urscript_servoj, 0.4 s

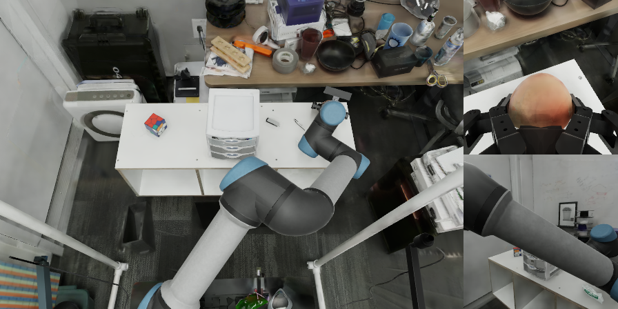R joints -220 -31 64 -160 -79 -14, 821 -451 40, 58 -23 -78, -37 -93 0, 65. Camera 89 -74 1116, 45 1 -89, 0 -100 -1
servoj([-3.8391, -0.5364, 1.1113, -2.7909, -1.3744, -0.2457])
rq_move(61)

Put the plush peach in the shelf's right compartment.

servoj([-3.8394, -0.5678, 1.1089, -2.7638, -1.3700, -0.2504])
rq_move(181)
